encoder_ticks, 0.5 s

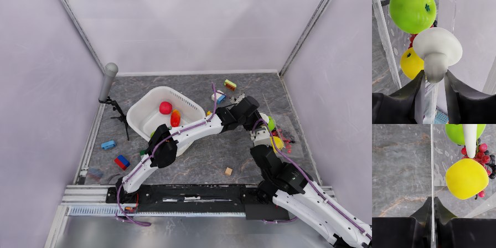R joints 43 25 28 -51 42 10, 172 -290 122, 82 -15 -55, 9 -92 38, 2. L joints -63 137 127 -24 1 -78, 274 -298 169, 36 -74 -57, 8 -58 81, 23. Camera -112 15 853, 50 3 -87, 1 -100 -3
2538,2335,2365,1470,2524,2165,2,1336,3604,3489,1772,2060,1161,23

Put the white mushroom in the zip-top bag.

2538,2335,2365,1470,2524,2165,0,1329,3639,3515,1780,2053,1152,0
